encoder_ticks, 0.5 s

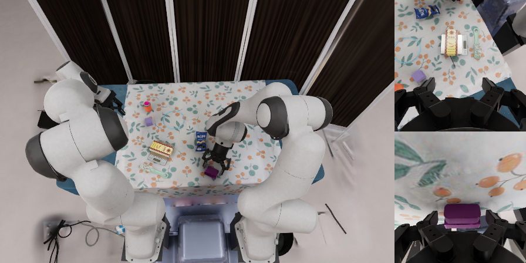R joints -15 27 30 -142 21 129 -20, 270 -61 23, -63 32 -71, -45 -90 0, 85. L joints -2 0 29 -127 -18 107 101, 425 393 239, -15 -40 -91, -93 36 0, 85. Camera -185 10 1137, 53 1 -85, 1 -100 0
1880,2352,2387,432,2282,3512,1816,85,2022,2053,2379,606,1848,3270,3199,85

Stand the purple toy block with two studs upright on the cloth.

1879,2350,2387,432,2279,3510,1815,45,2022,2053,2379,606,1848,3270,3199,85
